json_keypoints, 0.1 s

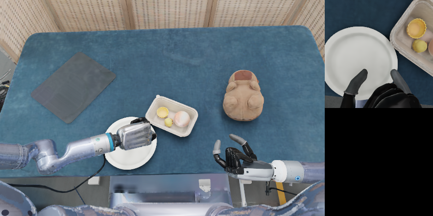R 221 -156 226, 88 45 -12, -45 89 4, 31, tips -3 94 119, -21 122 146, -23 84 87, -35 87 69, -52 89 61. L 299 101 80, 14 -2 -99, 17 -98 4, 43, tips 28 95 119, 49 131 138, 41 86 80, 48 89 59, 62 90 47. Camera 12 7 844, 45 2 -89, 0 -100 -2
{"right": {"points": [114.7, -210.4, 241.0, 232.3, -179.2, 225.1, 209.3, -133.5, 227.2], "thumb": [-3.3, 94.1, 119.0], "index": [-20.5, 121.8, 146.2], "middle": [-22.6, 84.1, 86.5], "ring": [-35.1, 86.7, 69.3], "little": [-51.9, 89.4, 60.6]}, "left": {"points": [282.8, 103.9, 198.6, 304.5, 70.1, 81.2, 293.7, 132.5, 78.3], "thumb": [28.4, 95.3, 119.4], "index": [49.2, 131.4, 137.8], "middle": [41.1, 85.8, 79.6], "ring": [47.9, 89.4, 58.9], "little": [62.2, 89.7, 46.9]}}

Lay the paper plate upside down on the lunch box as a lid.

{"right": {"points": [114.7, -210.4, 241.1, 233.9, -182.5, 225.0, 207.7, -130.3, 227.4], "thumb": [-3.1, 94.5, 118.4], "index": [-20.5, 121.6, 146.1]}, "left": {"points": [260.7, 58.4, 188.7, 288.3, 32.2, 69.7, 283.8, 101.6, 73.8], "thumb": [28.3, 95.5, 119.1], "index": [49.3, 131.0, 137.7], "little": [62.1, 89.7, 46.8]}}
